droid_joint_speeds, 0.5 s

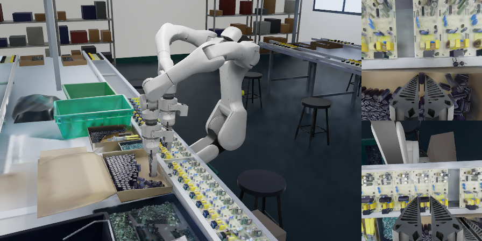R joints 25 7 -123 -84 19 8 57, 399 147 83, 4 2 -100, 2 100 2, 34. L joints -25 37 144 -72 29 -54 -24, 518 301 28, 0 0 -100, 2 100 0, 16. Camera 906 1753 826, -32 -88 -34, -94 34 0

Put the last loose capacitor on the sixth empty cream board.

[0.00, 0.00, 0.00, 0.00, 0.00, 0.00, 0.00, 0.75, 0.00, 0.00, 0.00, 0.00, 0.00, 0.00, 0.00, 0.90]
